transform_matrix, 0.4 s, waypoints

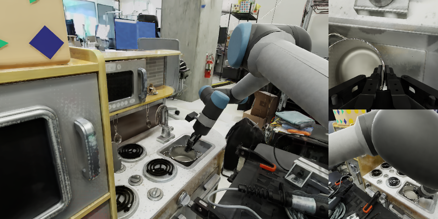R 635 -263 56, 33 21 -92, 20 -97 -15, 6. Camera 229 398 548, 61 -71 -36, -75 -66 4
matrix: 0.921 0.204 0.333 0.635 0.139 -0.968 0.210 -0.263 0.365 -0.147 -0.919 0.056; gripper: 0.006

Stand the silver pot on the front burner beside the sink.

matrix: 0.920 0.205 0.334 0.636 0.139 -0.968 0.209 -0.263 0.366 -0.146 -0.919 0.068; gripper: 0.000
